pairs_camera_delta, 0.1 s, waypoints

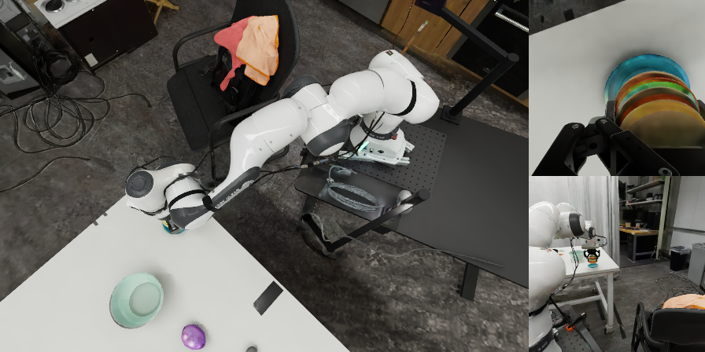R -315 146 1019, -5 37 93, 49 82 -30, 72. Camera 1062, 0 -35 -94

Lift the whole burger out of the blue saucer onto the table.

position x=-2 y=+0 z=-2 rotation rx=-0.5 ry=-0.5 rz=+0.3 grip=-40
